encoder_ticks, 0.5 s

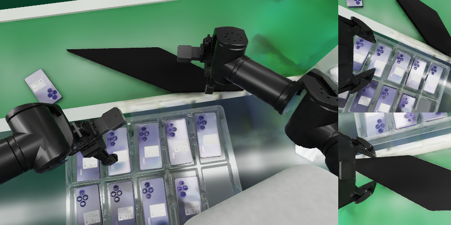R joints -64 -10 77 -46 7 44 65, 557 -135 12, 1 3 -100, 98 -19 1, 83. L joints 85 114 61 -123 61 53 -9, 356 243 76, 12 -20 -97, -94 -35 -4, 92. Camera 169 72 878, 31 -5 -95, -15 -99 0
1319,1938,2921,1525,2128,2547,2785,83,3021,3346,2747,650,2740,2650,1940,92

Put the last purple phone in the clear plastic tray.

1318,1936,2928,1523,2114,2549,2783,46,3043,3337,2786,684,2859,2653,2008,92
